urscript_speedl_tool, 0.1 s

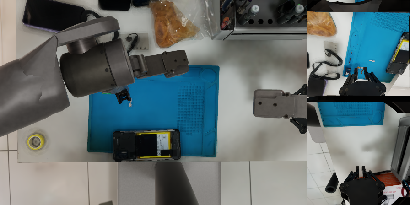R 275 511 -14, -5 100 1, 4 -1 100, 10. L -75 564 40, 0 100 0, 26 0 -97, 20. Camera 618, -1 100 -1, 100 1 0

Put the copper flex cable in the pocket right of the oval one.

speedl(in_tool([0.000, 0.000, 0.000, 0.00, 0.00, 0.00]), a=5) # right
rq_move(219) # right
speedl(in_tool([0.154, 0.014, 0.000, -0.01, 0.01, 0.10]), a=5) # left
rq_move(199) # left
